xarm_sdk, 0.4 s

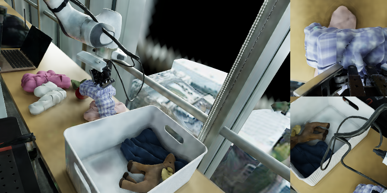R 646 261 124, -2 3 -100, -35 94 3, 10. Camera 293 -411 554, 61 63 -48, 78 -58 22
arm.set_servo_cartesian([646.0, 260.7, 124.1, 178.1, -0.8, -159.5])
arm.set_gripper_position(93)

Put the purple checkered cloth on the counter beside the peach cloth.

arm.set_servo_cartesian([654.0, 261.6, 102.7, 179.5, -0.2, -160.4])
arm.set_gripper_position(1)
